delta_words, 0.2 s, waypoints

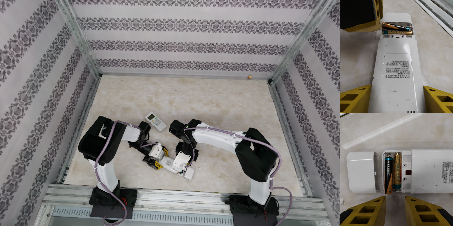R 62 833 253, -14 95 -28, -90 0 43, 21. L -36 860 264, 76 54 -37, -44 -1 -90, 53. Camera 872, -1 85 53, 100 1 0

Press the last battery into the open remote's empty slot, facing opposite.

R right 4 up 4 near 7 tipnear 3 tipleft 1 open 1 L left 3 down 3 away 2 ccw 1 tipleft 1 close 15
